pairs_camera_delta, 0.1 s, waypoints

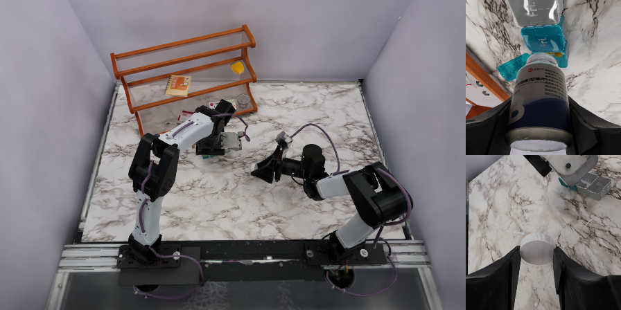R 82 47 960, -94 -21 27, 34 -53 78, 39. L -124 -31 1041, -14 28 95, 5 96 -27, 49. Camera 962, 1 -49 -87

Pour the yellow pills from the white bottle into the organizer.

R: position x=+0 y=+0 z=-1 rotation rx=+0.1 ry=-0.3 rz=+0.1 grip=-14 | L: position x=+7 y=-9 z=-6 rotation rx=-1.3 ry=+7.4 rz=+24.5 grip=-14
